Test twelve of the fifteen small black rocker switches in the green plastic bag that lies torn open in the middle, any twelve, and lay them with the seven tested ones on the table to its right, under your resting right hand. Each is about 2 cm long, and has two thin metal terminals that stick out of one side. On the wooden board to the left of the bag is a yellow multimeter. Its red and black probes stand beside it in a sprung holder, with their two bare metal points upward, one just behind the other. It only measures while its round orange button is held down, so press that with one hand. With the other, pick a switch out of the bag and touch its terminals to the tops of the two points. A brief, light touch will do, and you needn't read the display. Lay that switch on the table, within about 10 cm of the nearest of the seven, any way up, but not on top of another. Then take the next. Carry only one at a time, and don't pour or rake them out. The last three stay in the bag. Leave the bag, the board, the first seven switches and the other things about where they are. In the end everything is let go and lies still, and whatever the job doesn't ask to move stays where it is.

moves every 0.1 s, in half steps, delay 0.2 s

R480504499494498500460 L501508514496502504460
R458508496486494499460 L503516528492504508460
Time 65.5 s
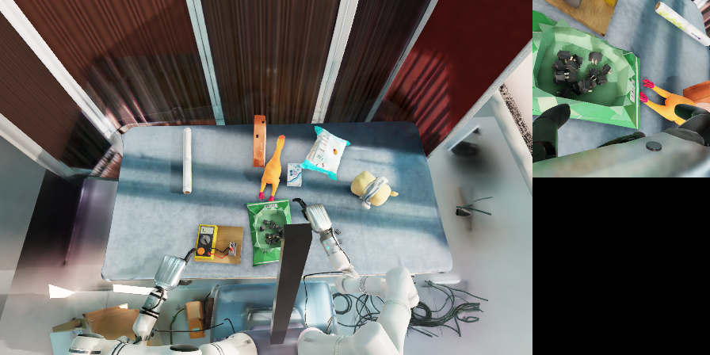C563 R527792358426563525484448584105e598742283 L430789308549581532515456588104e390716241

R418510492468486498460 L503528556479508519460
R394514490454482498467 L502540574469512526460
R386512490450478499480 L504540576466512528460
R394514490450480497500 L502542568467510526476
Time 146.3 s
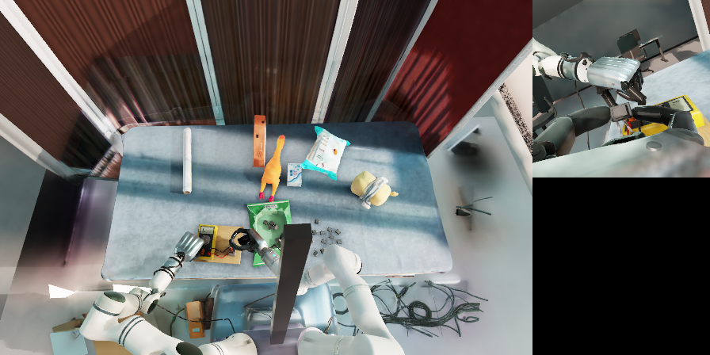C563 R465796332400493493491542590020e555731301 L431816327527596499533492594000e397716265

hold
R502502500492500502490
R502502500484500501490
R502496502504500500490
R500494502526500499490
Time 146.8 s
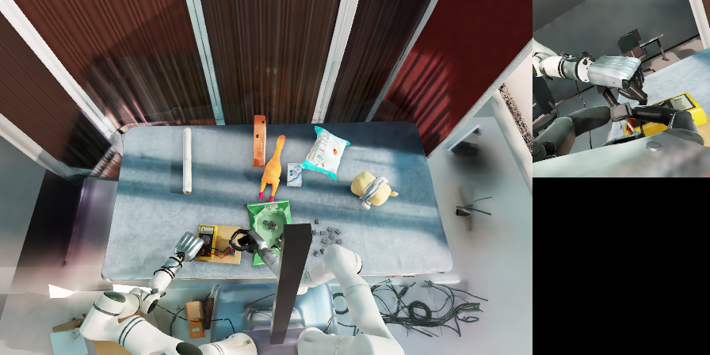C563 R465797332401493493490546588020e555731301 L431816327527596499533492594000e397716265

R512482499522500495490
R524466499509500490490
R569478516509500474490
R607500522514500461490
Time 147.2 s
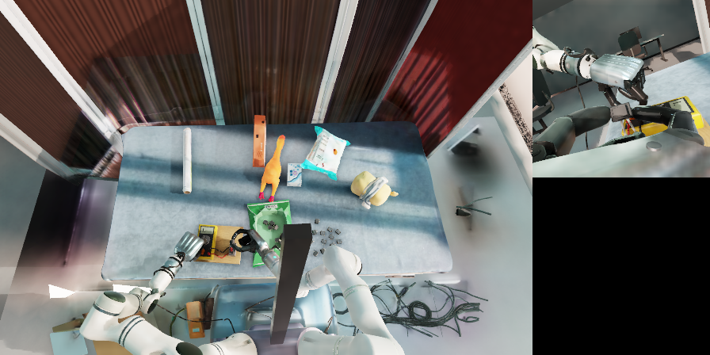C563 R466795331400496491491537592020e556730301 L431816327527596499533492594000e397716265

R633518527515502451490
R635520523515500447490
R635518523517500443490
R633518523519500439490
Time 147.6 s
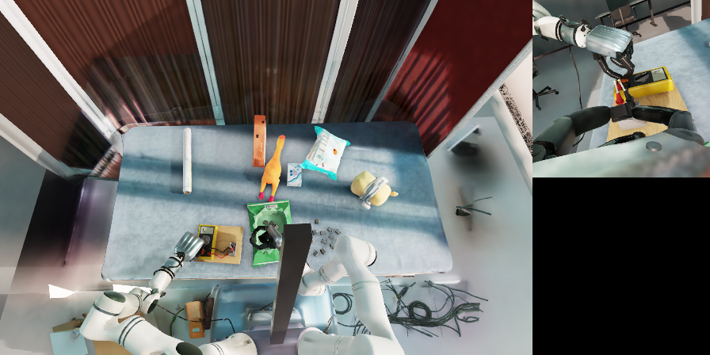C563 R488796334404526491499530595020e562718305 L431816327527596499533492594000e397716265

R631518523519498435490
R631518521520498433490
R631518521519498435490
R629520519519498435490
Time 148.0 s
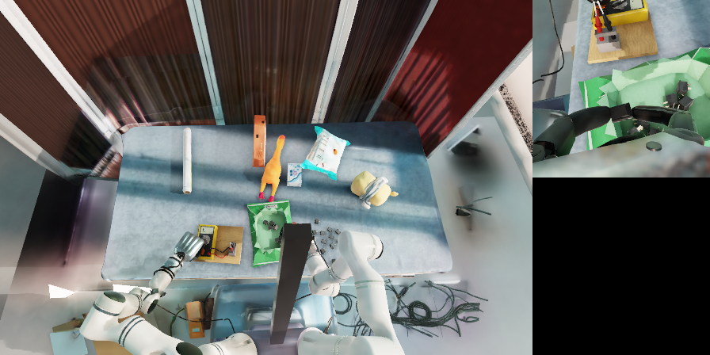C563 R515801337426567495508515599020e562708306 L431816327527596499533492594000e397716265

R629522517520498433490
R627522517520498433490
R629522519519498437490
R629524517519498441490
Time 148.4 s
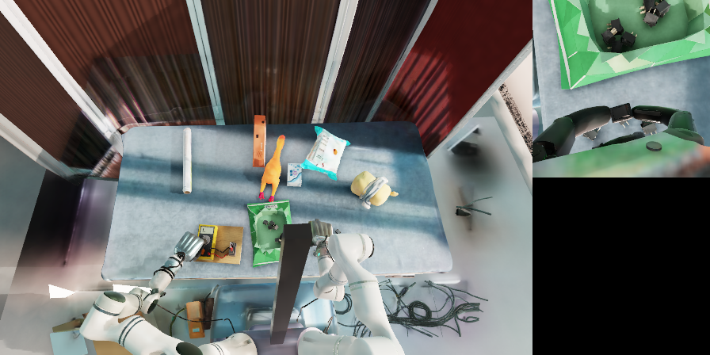C563 R542805341466594506508497600020e556709306 L431816327527596499533492594000e397716265

R626524513517498447490
R618522510513498453490
R600526511510500460490
R584530508510500468490
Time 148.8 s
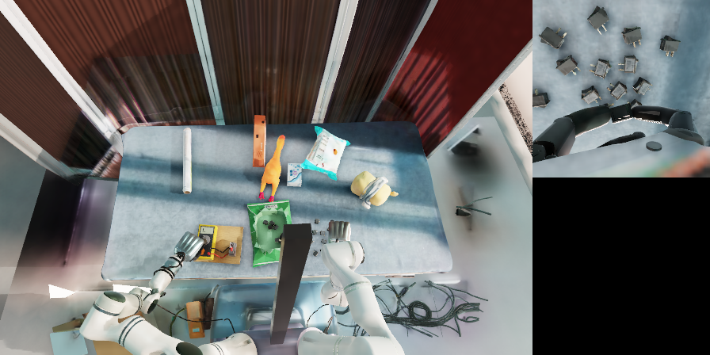C563 R568810345507598518502482598020e554722303 L431816327527596499533492594000e397716265

R548542503505500480490e531560478
R522552499503500488490e529556476
R502544498
R500534496
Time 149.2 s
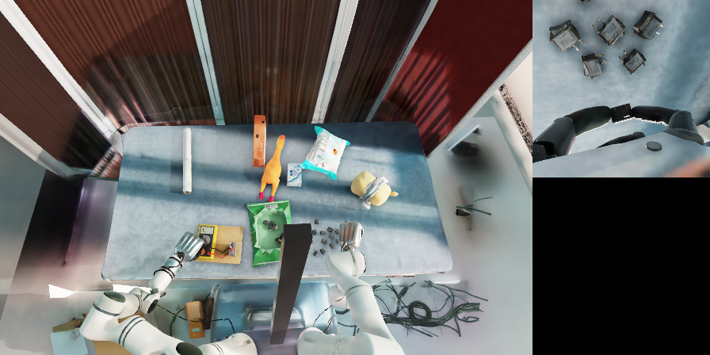C563 R582817347527593524497476597020e558734300 L431816327527596499533492594000e397716265

R502514500
R500506498
hold
hold
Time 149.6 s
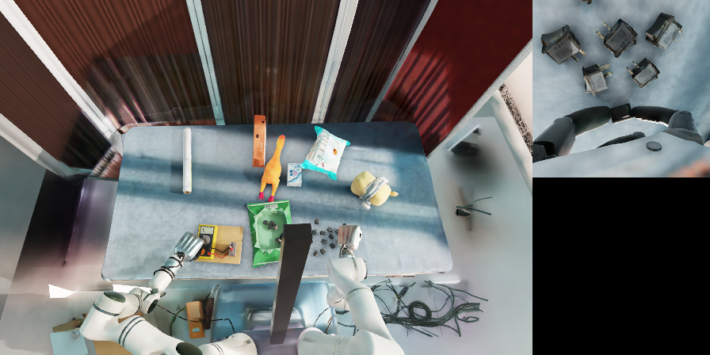C563 R582822347527593524497476597020e560739297 L431816327527596499533492594000e397716265

R500500500500500500517
R500500500500500500517
R500478500500500500514
R498458500
R467436510496490502500e506434532
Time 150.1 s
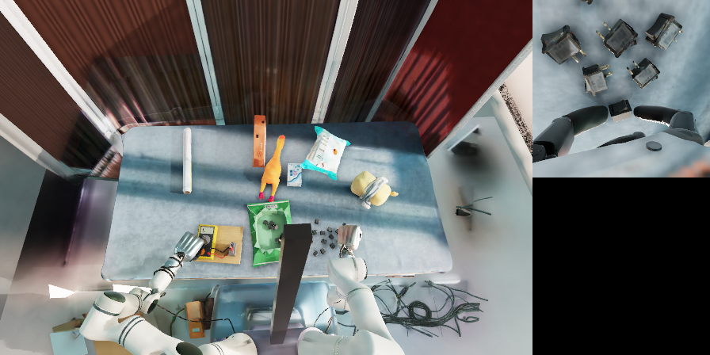C563 R583822346527593523497477597026e560738298 L431816327527596499533492594000e397716265

R437428513490482503500e496410538
R397448523486474507500
R375476523482468505500
R365492519476464507500
